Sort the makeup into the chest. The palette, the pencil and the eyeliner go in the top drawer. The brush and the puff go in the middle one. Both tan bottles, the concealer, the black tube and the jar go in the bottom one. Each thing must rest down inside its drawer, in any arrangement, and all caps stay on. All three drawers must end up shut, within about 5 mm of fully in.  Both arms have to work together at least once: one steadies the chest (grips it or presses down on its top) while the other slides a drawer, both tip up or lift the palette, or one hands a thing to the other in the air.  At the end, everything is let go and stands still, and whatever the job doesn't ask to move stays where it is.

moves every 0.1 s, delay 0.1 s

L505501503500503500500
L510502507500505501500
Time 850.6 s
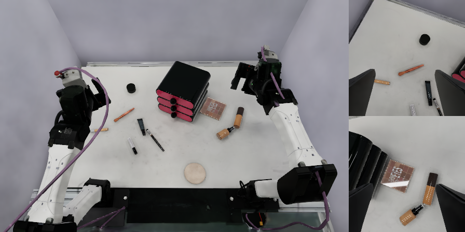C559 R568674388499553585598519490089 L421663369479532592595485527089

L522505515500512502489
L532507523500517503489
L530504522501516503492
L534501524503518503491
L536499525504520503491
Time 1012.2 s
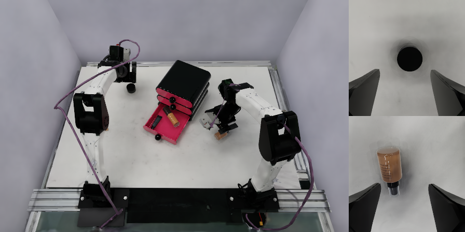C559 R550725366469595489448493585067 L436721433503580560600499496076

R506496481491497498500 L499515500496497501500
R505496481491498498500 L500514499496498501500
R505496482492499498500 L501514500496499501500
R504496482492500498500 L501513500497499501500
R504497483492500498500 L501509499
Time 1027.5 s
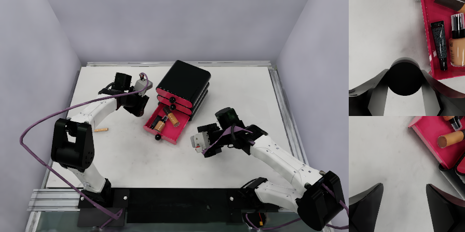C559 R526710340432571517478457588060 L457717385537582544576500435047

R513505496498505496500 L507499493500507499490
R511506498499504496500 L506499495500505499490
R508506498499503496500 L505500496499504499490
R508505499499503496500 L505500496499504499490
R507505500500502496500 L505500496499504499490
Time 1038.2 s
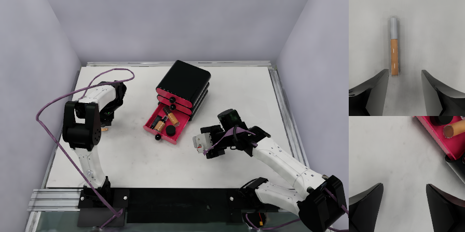C559 R530711338435574519480460589060 L409727374429570495489496599049

L493493489494500504500
L496496491496500503500
L498498494497500501500
L499499497
hold
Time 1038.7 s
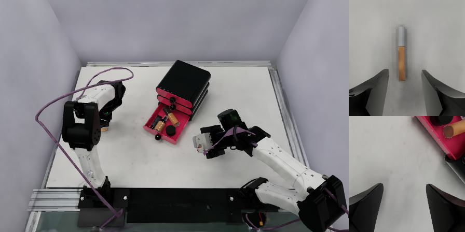C559 R530711338435574519480460589060 L407725372426567491488501599049

hold
L501501502
L501501502
L501501502
L501501502
L501501502
L501501502
L501501502
L501501502
L498506500
L496511499
L491523495500501500500
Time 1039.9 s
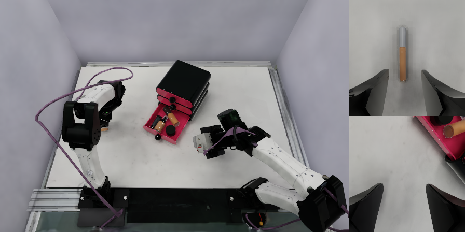C559 R530711338435574519480460589060 L406725372426567491488500599049

L486534489
L485538487497502500500
L485533492
L490526498
L494522498499503501500
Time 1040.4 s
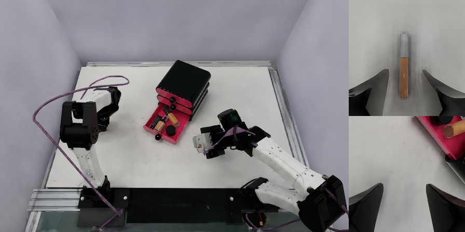C559 R530711338435574519480460589060 L401734370427568490487500599049

L497520496498503501500
L497519494498502501500
L497516492497502502500
L497515492497502502500
L498511491497502502500
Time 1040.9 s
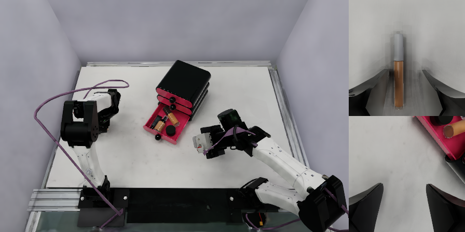C559 R530711338435574519480460589060 L401739371427568493488498599049

L499510491497501501500
L499511490497501500460
L500511490496501500460
L500511490496501500462
L501510491497500499487
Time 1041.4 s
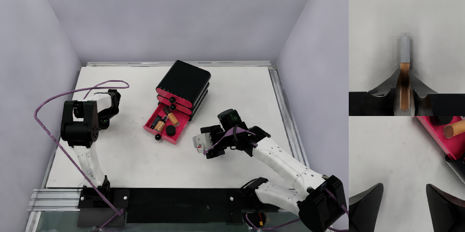C559 R530711338435574519480460589060 L400739371426567493489498599013

L501510490497500499488
L501510490497500499488
L502510491497500499490
L503510491496500498490
L503510491496500497490
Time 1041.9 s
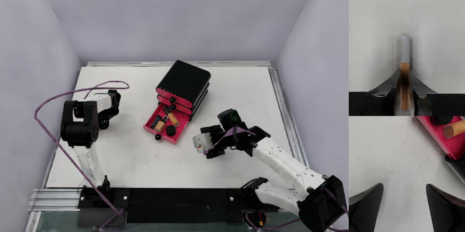C559 R530711338435574519480460589060 L399739371425565494489497599013

L504510491496500497490
L504510491496500497490
L505500491496500497490
L506490491496500497490
L510476492496500497490
L513463492496500497490
L515454496498500498490
L514447503
L513455504504500499490
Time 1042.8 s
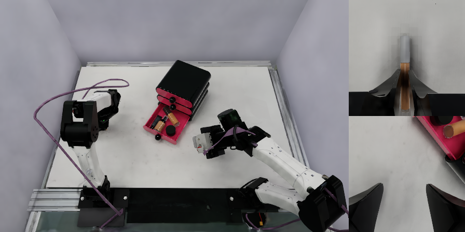C559 R530711338435574519480460589060 L400735368426566489489505599012

L509466501504500499490
L506476500503499499490
L505480501503499499490
L505481503504499499490
L505481505505499499490
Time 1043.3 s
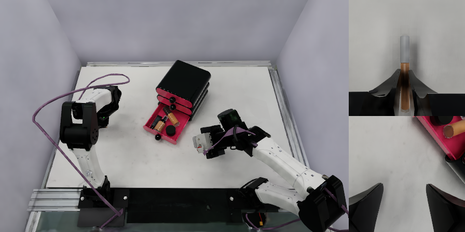C559 R530711338435574519480460589060 L402730368426566488489505599012

L505482505505500499490
L504486504504500500490
L503493502
hold
L500503500
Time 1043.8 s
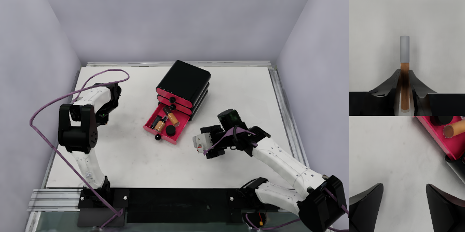C559 R530711338435574519480460589060 L403724369426567491489500599012

L499503500
L499504500
L499503500
L499503500
L499503500
L499503500
L499503500
L499503500
L499503500
L499502501
hold
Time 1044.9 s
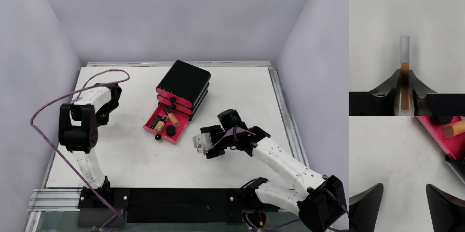C559 R530711338435574519480460589060 L403725369426567491488501599012

hold
hold
hold
hold
hold
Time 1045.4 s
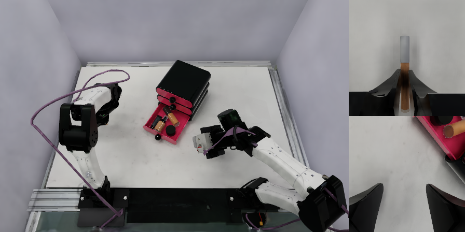C559 R530711338435574519480460589060 L403725369426567491488501599012

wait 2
L503499501500503500490
L506498502500506500490
L514496505500513499490
L522494507501519499490
L528491508501524499490
L531486510503527498490
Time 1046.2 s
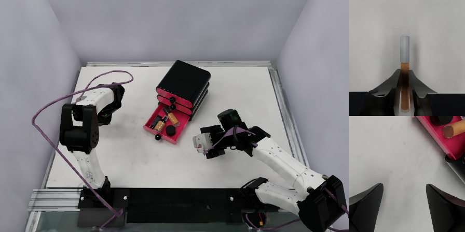C559 R530711338435574519480460589060 L407726371426568498500502600012

L530484512504528498490
L530486512503528498490
L531488513502528498490
L533489514502529497490
L534491513502529497490
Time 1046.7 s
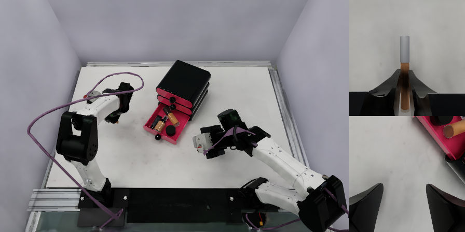C559 R530711338435574519480460589060 L418722375431568523533501595012

L535490513503530496490
L535490513503530496490
L536490513504530496490
L537491513504530496490
L538492512504531496490
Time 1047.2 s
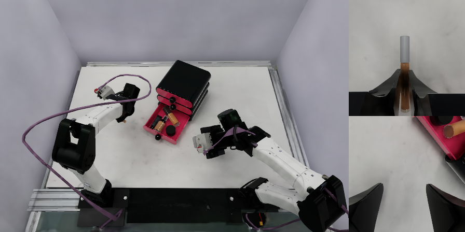C559 R530711338435574519480460589060 L430720379444570545562500578012

L538493512504531495490
L538493511504531495490
L539493510505531494490
L540493509505532494490
L541493508506532494490
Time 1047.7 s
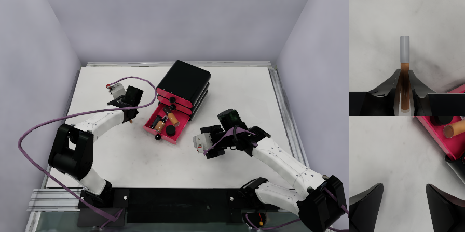C559 R530711338435574519480460589060 L441720381464572559585498553012

L542492508506532494490
L543492508507533494490
L544491508507533493490
L544491507507533493490
L544489507507533493490
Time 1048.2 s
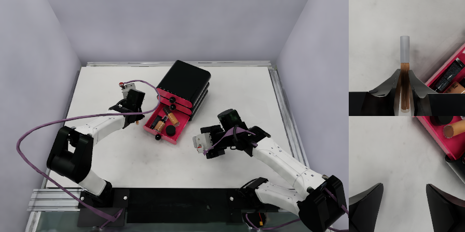C559 R530711338435574519480460589060 L452722382489573567598496521012

L545489507507533492490
L545490506507534492490
L545492505506534493490
L546494504506534493490
L545498503505533494490
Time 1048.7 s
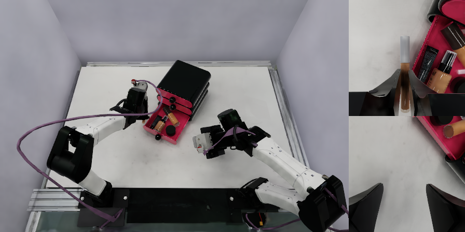C559 R530711338435574519480460589060 L464721383516572568599491487012

L544499504505532493490
L536494506506524493490
L528495508507517493490
L522494510508510493490
L519496510509507493490
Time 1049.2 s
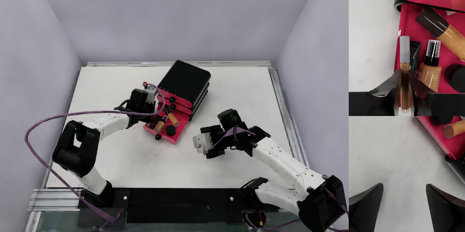C559 R530711338435574519480460589060 L471726382532574559592489463012

L516499508507506494490
L514502505506505494490
L512504502505505495490
L511505501504505495490
L511505501504505495490
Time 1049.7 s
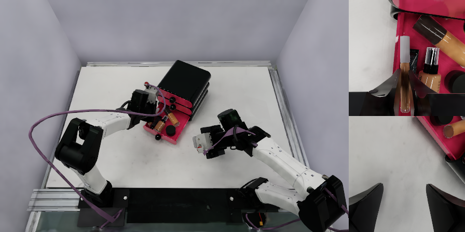C559 R530711338435574519480460589060 L473728384534571561592489461012

L512503502504505495490
L511500501504504495490
L511498501504504495490
L511496501504504495490
L511495500504504495490
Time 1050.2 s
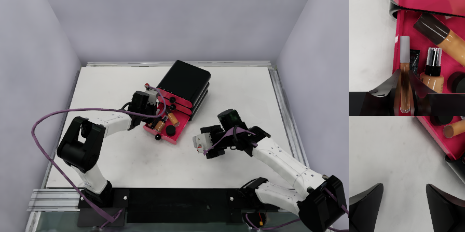C559 R530711338435574519480460589060 L473730384535571561591489461012

L510496500504504495490
L510496499503504495490
L509496500503504496490
L508494502503503496490
L505494503503502497490
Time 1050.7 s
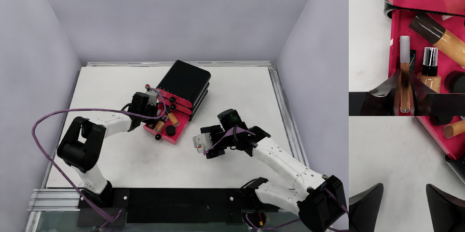C559 R530711338435574519480460589060 L475730384538569561590487459012

L502496501
L500498500
hold
L499498500
L499498500
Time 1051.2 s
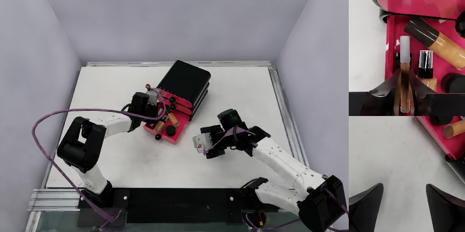C559 R530711338435574519480460589060 L476730384541567562589486457012

L499498500
L499498500
L499498500
L499498500
L499498500
L499498500
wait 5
L499501500499500501514
L499501500499500501513
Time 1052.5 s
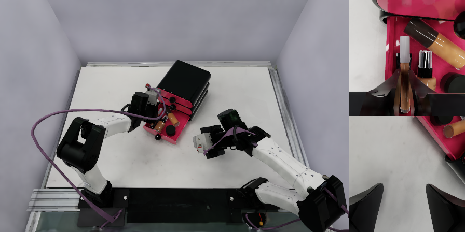C559 R530711338435574519480460589060 L476729384541567562589486457013

L498494498500500500512
L497487496
L494475486502500500500
L490468477503500501500
L488477464504501503487
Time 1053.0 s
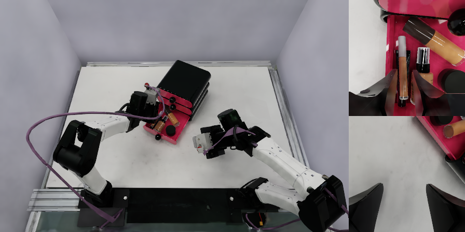C559 R530711338435574519480460589060 L475724382541566563589486456024

L487492455505502505487
L487507450504502507491
L489513463502501506500
L490516469504500505495
L490518472506500505495
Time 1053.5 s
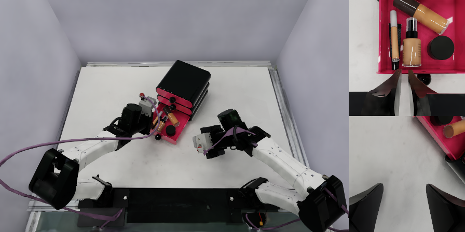C559 R530711338435574519480460589060 L471718366542561567588492452011

L491523469506500505500
L494515478507500503500
L498511496507498501500
L501512507505498500500
L502516510503498500500
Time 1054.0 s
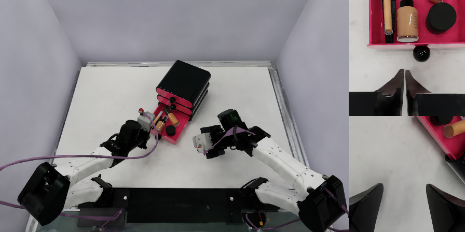C559 R530711338435574519480460589060 L469724355540560569587499450004

L503518509
L502515507
L502512507503499499500
L502511507503499499500
L502512506
